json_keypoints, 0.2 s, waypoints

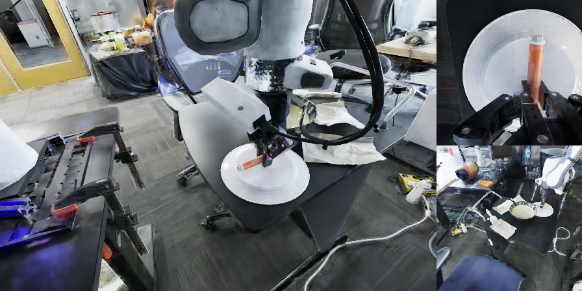R 511 -117 34, 0 0 -100, -19 98 0, 16. Camera 331 -418 343, 21 76 -62, 95 -32 -7
{"arm": {"points": [511.3, -117.8, 153.5, 514.8, -135.0, 33.4, 508.0, -99.6, 33.6]}}

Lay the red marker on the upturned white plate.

{"arm": {"points": [512.1, -118.4, 146.7, 514.1, -128.0, 26.7, 510.2, -108.1, 26.8]}}
